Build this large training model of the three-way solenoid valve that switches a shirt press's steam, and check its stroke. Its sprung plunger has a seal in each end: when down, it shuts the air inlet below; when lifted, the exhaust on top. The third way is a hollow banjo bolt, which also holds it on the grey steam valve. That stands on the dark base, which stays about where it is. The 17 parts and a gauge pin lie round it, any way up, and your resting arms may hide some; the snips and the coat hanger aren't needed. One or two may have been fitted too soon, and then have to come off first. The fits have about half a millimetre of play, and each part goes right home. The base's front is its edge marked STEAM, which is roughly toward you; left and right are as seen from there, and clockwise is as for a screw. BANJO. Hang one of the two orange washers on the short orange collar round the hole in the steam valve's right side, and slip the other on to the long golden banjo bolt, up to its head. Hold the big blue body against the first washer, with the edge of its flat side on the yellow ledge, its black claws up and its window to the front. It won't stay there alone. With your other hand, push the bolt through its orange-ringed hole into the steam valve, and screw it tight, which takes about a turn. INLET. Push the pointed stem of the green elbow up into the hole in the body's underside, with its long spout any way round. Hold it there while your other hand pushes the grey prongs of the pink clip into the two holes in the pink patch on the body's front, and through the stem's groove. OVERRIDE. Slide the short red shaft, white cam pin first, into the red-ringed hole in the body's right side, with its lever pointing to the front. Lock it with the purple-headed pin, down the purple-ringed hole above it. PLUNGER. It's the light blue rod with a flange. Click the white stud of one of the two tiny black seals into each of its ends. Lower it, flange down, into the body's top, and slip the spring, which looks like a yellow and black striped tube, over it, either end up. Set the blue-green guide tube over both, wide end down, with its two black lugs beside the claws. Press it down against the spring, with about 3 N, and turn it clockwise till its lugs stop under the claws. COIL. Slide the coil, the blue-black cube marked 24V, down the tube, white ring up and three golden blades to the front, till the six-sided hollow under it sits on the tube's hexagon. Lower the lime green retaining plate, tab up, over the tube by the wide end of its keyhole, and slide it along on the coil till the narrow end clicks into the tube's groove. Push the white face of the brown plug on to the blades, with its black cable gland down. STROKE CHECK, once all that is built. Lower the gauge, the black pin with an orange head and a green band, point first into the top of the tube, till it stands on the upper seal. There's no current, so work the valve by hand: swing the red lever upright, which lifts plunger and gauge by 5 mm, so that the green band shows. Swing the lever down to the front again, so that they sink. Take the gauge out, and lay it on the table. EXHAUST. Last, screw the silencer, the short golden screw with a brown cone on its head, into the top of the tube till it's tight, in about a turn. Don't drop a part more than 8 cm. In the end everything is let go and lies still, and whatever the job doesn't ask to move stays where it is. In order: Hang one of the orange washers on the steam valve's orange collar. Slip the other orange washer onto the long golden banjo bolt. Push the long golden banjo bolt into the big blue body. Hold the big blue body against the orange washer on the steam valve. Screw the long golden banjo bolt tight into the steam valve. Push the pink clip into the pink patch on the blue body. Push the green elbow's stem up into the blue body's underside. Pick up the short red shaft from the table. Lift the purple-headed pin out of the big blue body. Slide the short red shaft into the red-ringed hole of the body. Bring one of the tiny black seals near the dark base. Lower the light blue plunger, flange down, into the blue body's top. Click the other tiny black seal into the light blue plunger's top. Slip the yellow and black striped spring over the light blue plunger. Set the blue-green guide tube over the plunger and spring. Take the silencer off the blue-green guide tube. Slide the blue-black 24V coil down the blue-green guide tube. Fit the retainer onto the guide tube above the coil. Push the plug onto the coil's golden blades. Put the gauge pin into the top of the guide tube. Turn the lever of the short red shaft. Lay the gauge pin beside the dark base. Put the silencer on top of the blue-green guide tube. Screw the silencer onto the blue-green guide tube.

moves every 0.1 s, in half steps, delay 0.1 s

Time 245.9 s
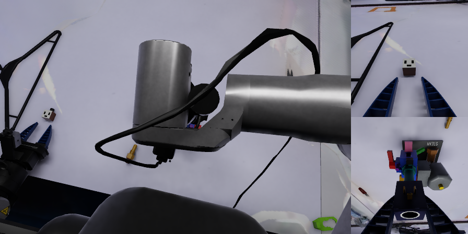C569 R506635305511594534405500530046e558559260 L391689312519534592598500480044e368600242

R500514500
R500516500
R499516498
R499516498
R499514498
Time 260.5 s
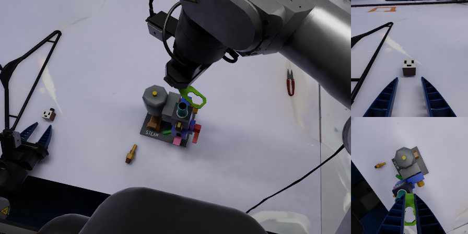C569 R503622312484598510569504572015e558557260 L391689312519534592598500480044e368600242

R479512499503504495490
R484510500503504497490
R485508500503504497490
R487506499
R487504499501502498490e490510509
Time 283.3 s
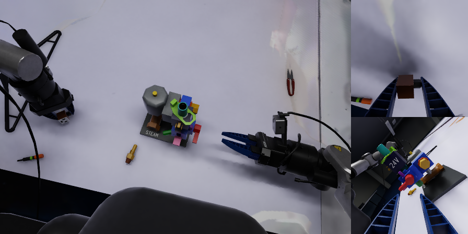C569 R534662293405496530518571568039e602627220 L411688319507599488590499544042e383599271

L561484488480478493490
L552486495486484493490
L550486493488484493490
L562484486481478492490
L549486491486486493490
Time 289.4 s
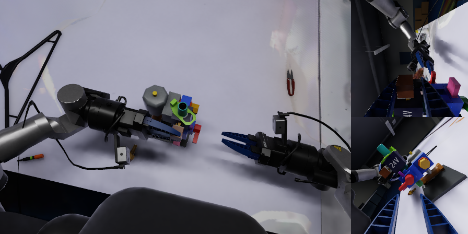C569 R534662293405496530518571568039e602627220 L504647290596500472501600501042e390631266

L502500508
L502500508
L502500508
L502500508
L503500510
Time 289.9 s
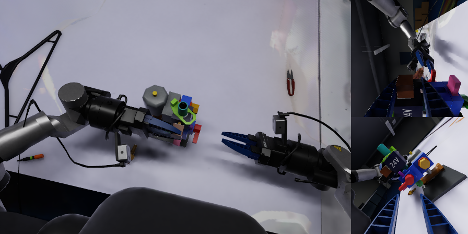C569 R534662293405496530518571568039e602627220 L504646291596500472501600501042e391632267

L503500510
L502500508
L502500508
L502500506
hold
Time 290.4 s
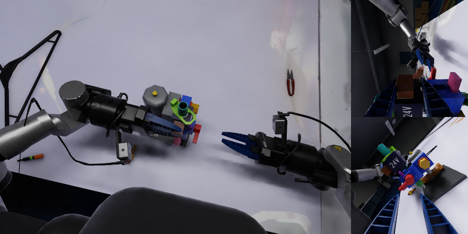C569 R534662293405496530518571568039e602627220 L505647292596500472501600501042e392632267

hold
hold
L501500502501498502518
L501500502501498502518
L498500501500500500515
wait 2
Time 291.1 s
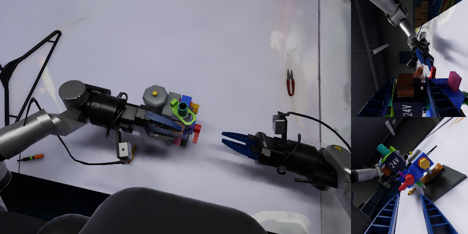C569 R534662293405496530518571568039e602627220 L505647293596500472500600501059e391631267

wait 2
L490500503
L479500506
L460500513503498503500
L446498516505498505500
L438492514518496512500
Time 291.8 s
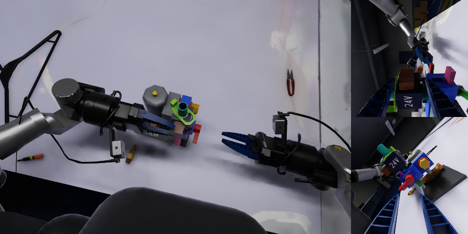C569 R534662293405496530518571568039e602627220 L497646295596502473499600503059e388627265

L435490511527494518500e451450471
L431492504530496519470e452448467
L427498498525498518470
L443500496519500516483
L443502496518502514500
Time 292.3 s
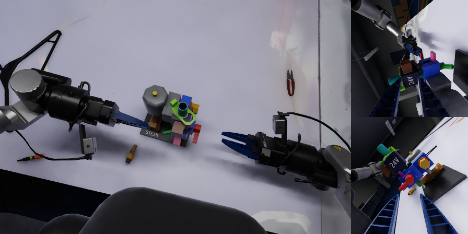C569 R534662293405496530518571568039e602627220 L481644296595522479483595526029e377614258

L434504494520502513500
L428506494519500516500
L428510492517502516500
L428512492517504516500e484456469
L428512492517504516500e486456469
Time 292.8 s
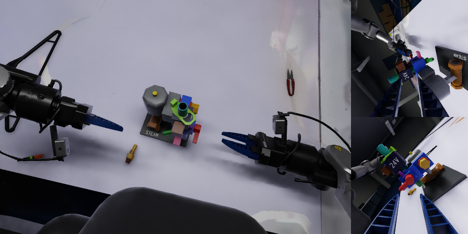C569 R534662293405496530518571568039e602627220 L463646294591538482473586543029e372601252

L453508496511502510500
L453510496509502510500
L436514494514504513500
L426516493515504517500
L453512494507502511500
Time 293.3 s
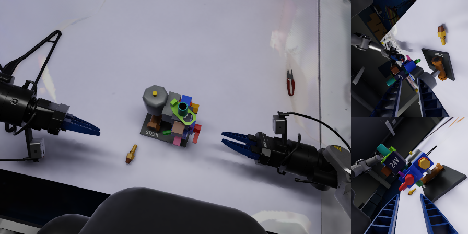C569 R534662293405496530518571568039e602627220 L448648293585550485466576556029e370592246

L452514492507502511500e491508475
L438516491514506513500e488522464
L428518494516506514500
L456510497509502510500
L455512495509502510500
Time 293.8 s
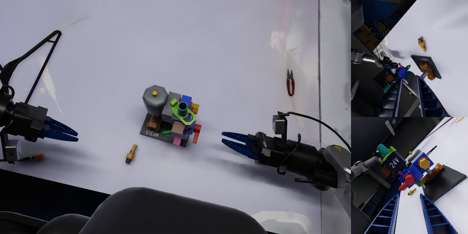C569 R534662293405496530518571568039e602627220 L434652291579560487461566564029e368592239

L440520491514508513500
L430522492514508515500
L457512495509504510500
L457516495509506512500
L442524490514510515500
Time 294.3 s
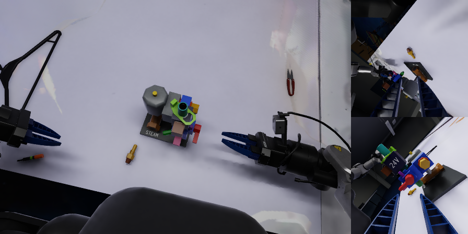C569 R534662293405496530518571568039e602627220 L421656289570570489459553574029e367594234

L436524492515508517500e498520476
L436526492515510517500
L436530494517514518500
L448526493512510515500
L450528492513510517500
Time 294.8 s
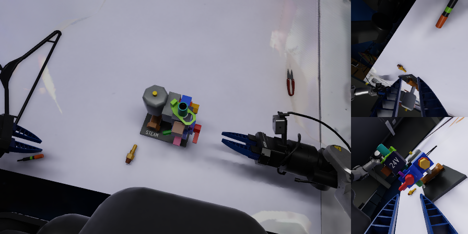C569 R534662293405496530518571568039e602627220 L405664287558581493460536585029e367597229

L442538492516514523500
L461526494510510516500
L470528495510512516500
L464538497516518521500
L476526494510510514500
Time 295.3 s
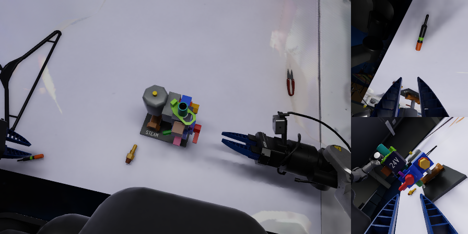C569 R534662293405496530518571568039e602627220 L394672286541591498468517593029e366598225

L485524498508510514500
L484530500511514518500
L486530495508512516500
L493518496502506508500
L499516498502504506500
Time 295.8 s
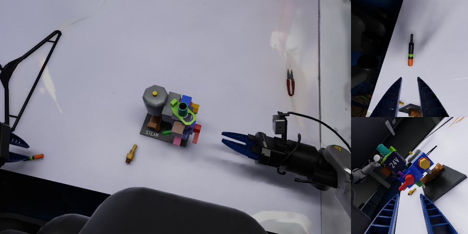C569 R534662293405496530518571568039e602627220 L390678286530595501474507596029e367599222

L500518500504506509500e501510496
L501518498504506507500
L502514499503506505500
L500514500502504506500
L500514500502504506500
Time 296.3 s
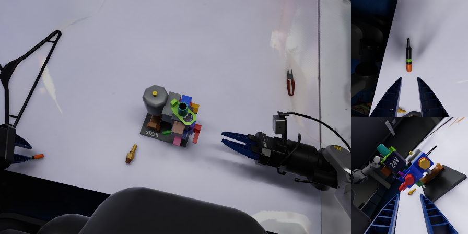C569 R534662293405496530518571568039e602627220 L390682287524597504479501598029e367600221

L500514500503506505500
L502510499503504503500
L501506496
L499504496
hold
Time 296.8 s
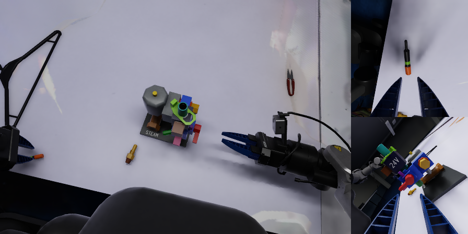C569 R534662293405496530518571568039e602627220 L390684287522598505481499598029e367600222

hold
L501518498497498503500
L505534497495498505500
L508536498
L508534500
L504522501
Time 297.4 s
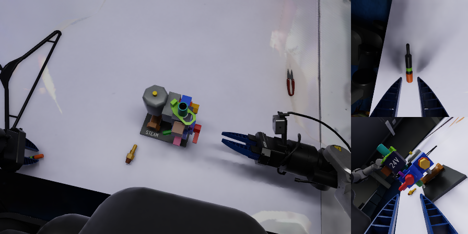C569 R534662293405496530518571568039e602627220 L391691286519598503481500598029e367600224

L502512499
L501504502501500502470
L499500502501500502470
L501500502500500500485
L500500500500500500488
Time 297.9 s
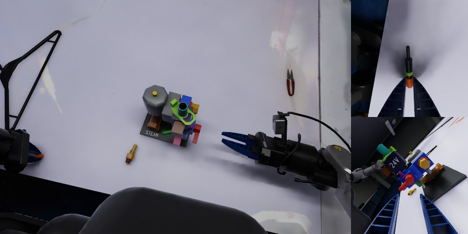C569 R534662293405496530518571568039e602627220 L392693286519598503480500598012e367601224

L500500500500500500488
L500500500500500500488
L502478501500500494490
L505458503503500487490
L514446507504500474490
L522442507505500465490
L534436512507498463490
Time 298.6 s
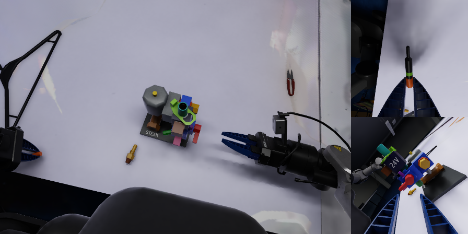C569 R534662293405496530518571568039e602627220 L395682287536593505482502598012e367603221

L547430513506498461490
L561424513508498461490
L570422513508498461490
L578420513507498463490
L584420513506498467490
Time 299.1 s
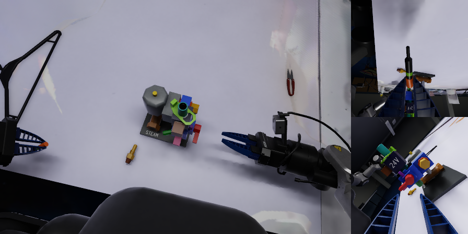C569 R534662293405496530518571568039e602627220 L412663290566574511481503598012e368608219

L588422512506500469490
L588424512506500469490e507534502
L590426512507500471490e507536504
L592426513509500471490
L594430511507498471490
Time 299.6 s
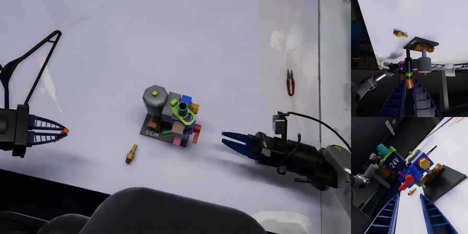C569 R534662293405496530518571568039e602627220 L436643293583553515481503598012e369614220

L593432509506498474490
L595434508506500476490
L598434510506500476490
L599436507506502476490
L599438507506502476490e509526543
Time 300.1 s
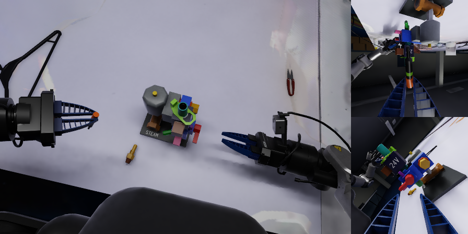C569 R534662293405496530518571568039e602627220 L460625297593531519479502598012e370619225

L584450505505500480490e509524541
L569458505504500482490
L563464504502500485490
L544476501504502491490
L546478500504502491490
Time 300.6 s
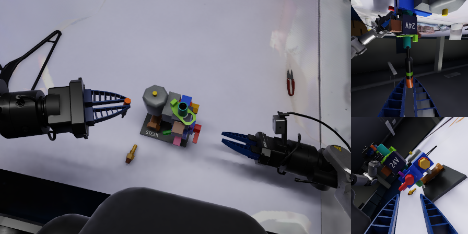C569 R534662293405496530518571568039e602627220 L478615298597516520479502598012e372622235

L557472506505500486490
L565468504504500484490
L544480501501500489490
L546484500503502489490e517518535
L555480506504500484490e524524543
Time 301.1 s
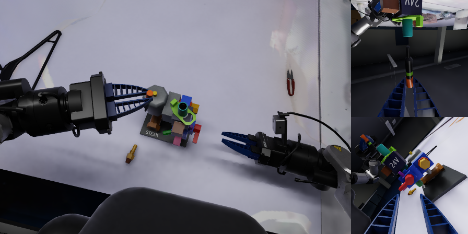C569 R534662293405496530518571568039e602627220 L491609301597505522478502597012e374623244

L556478502504502484490
L546484500503502487490
L529490501502500491490
L521502503502500491490
L521510503503500489490
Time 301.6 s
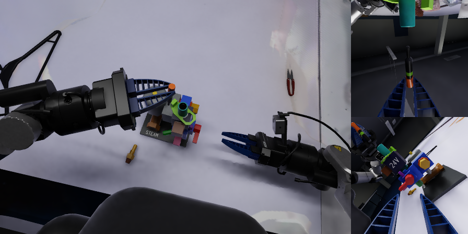C569 R534662293405496530518571568039e602627220 L501605302597493522478500598013e379628251

L518512506501500489490
L514508505500500492490
L511506503500500494490
L511506503500500494490
L511508503500500494490
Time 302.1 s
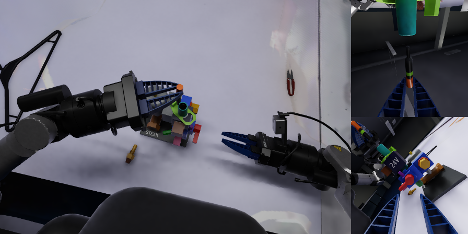C569 R534662293405496530518571568039e602627220 L504607303596486522478501597013e385637251

L511508503502500493490
L509506504
L505504503
hold
hold
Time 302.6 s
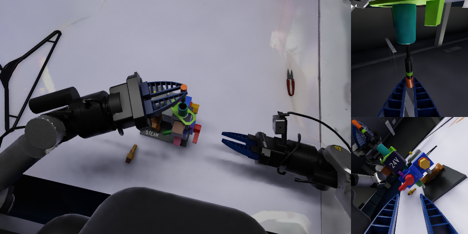C569 R534662293405496530518571568039e602627220 L506609303596483522478501597013e389642250

hold
L499504498
L499508496502500499490
L499512496
L498512501
L498512501
L498506501
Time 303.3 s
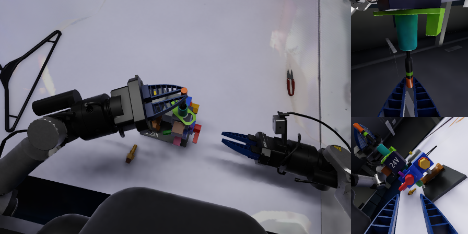C569 R534662293405496530518571568039e602627220 L506611303596482522478499597013e390644248

L499508502
L499510502
L498512501
L500512500
L499514502
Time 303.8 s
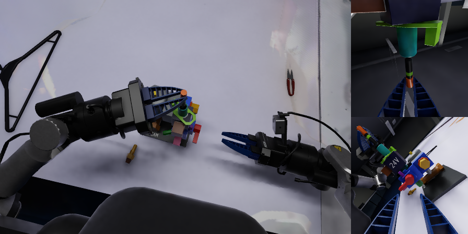C569 R534662293405496530518571568039e602627220 L506614303596482522478499597013e391646247

L500514500
L500508500
L500508500
L498512501
L498514501
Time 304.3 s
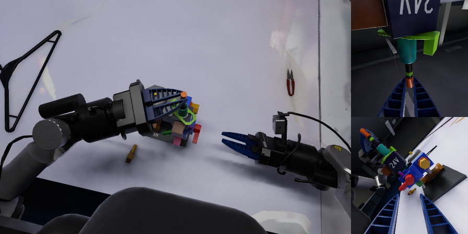C569 R534662293405496530518571568039e602627220 L506616303596482522478499597013e393648245

L498512501
L498512501
L500512500
L501508502
L500510500
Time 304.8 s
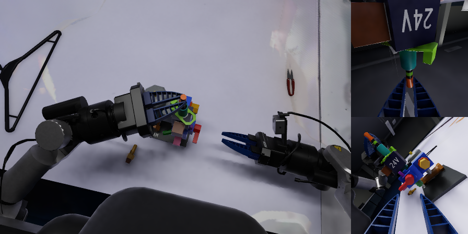C569 R534662293405496530518571568039e602627220 L506619303596482522478499597013e394650243

L498512501
L498514501
L498512501
L500512500
L500510500
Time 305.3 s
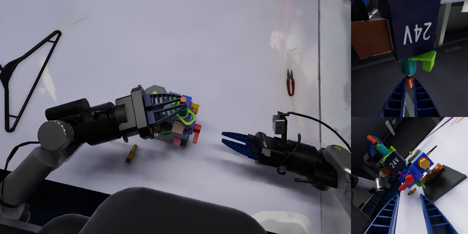C569 R534662293405496530518571568039e602627220 L506622303596482522478499597013e395651241

L500510500
L498510501
L498506501
hold
hold
